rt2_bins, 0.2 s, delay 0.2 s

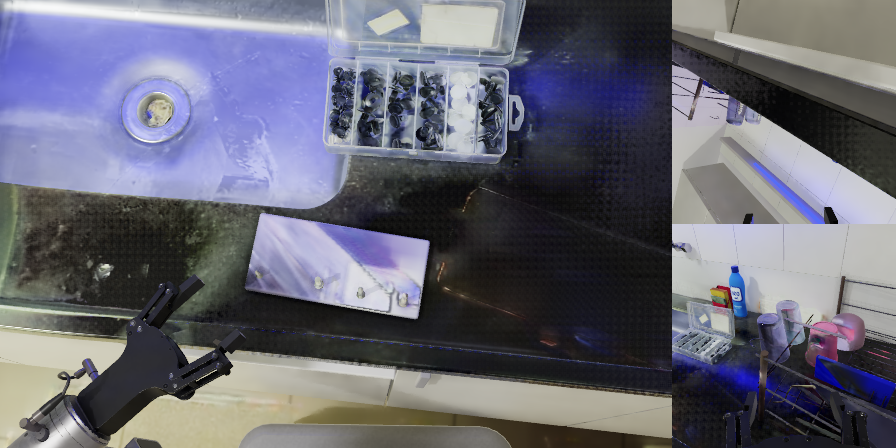R 258 -439 240, 90 33 -27, 34 -94 -1, 70. L 283 154 94, 67 -74 8, 72 61 -34, 69. Camera 157 9 861, 27 4 -96, 2 -100 -4

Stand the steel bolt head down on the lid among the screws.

0 128 128 128 128 128 128 0 128 131 129 125 130 127 1
